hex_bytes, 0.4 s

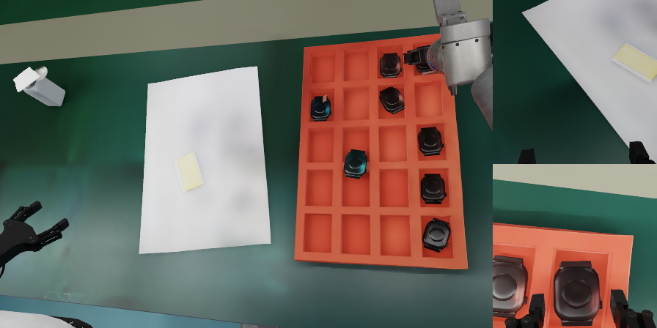R 121 772 449, -4 85 53, 100 1 7, 51. L -606 680 165, 39 59 71, 88 0 -48, 72. Camera 870, -28 91 31, 96 29 0

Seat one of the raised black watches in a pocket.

81D8018827DD8028244DA800800800800800800000
